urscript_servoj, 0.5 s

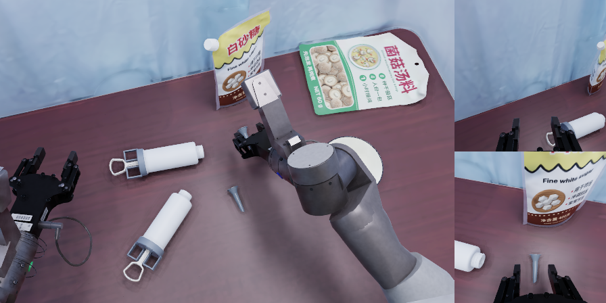R joints 7 5 -26 -106 27 61 -30, 489 -63 66, 70 15 -70, 21 -98 -1, 39. L joints 25 42 -9 -124 -39 21 -8, 463 261 193, 89 -37 -26, -39 -92 0, 44. Camera 105 85 846, 42 -11 -90, -26 -97 0
servoj([0.1251, 0.0866, -0.4595, -1.8517, 0.4632, 1.0718, -0.5198]) # right
rq_move(114) # right
servoj([0.4305, 0.7320, -0.1645, -2.1572, -0.6730, 0.3744, -0.1393]) # left
rq_move(96) # left

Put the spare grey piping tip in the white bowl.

servoj([0.1567, 0.1028, -0.4965, -1.7236, 0.4945, 0.9608, -0.5488]) # right
rq_move(118) # right
rq_move(91) # left
